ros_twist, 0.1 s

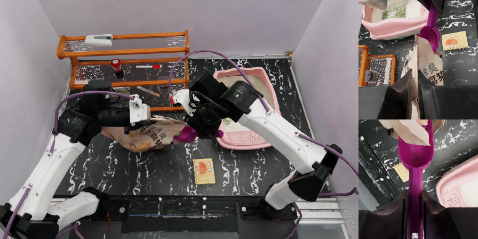R 196 -58 244, 16 39 -91, 91 -42 -2, 20. L 213 97 292, 20 -90 -39, -94 -7 -32, 6. Camera -166 10 934, 51 1 -86, 0 -100 -1

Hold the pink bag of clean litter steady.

right_twist: {linear: {x: 0.006, y: 0.023, z: -0.005}, angular: {x: 0.00, y: 0.02, z: -0.05}}
right_gripper: {position: 0.000}
left_twist: {linear: {x: 0.000, y: 0.000, z: 0.000}, angular: {x: 0.00, y: 0.00, z: 0.00}}
left_gripper: {position: 0.000}
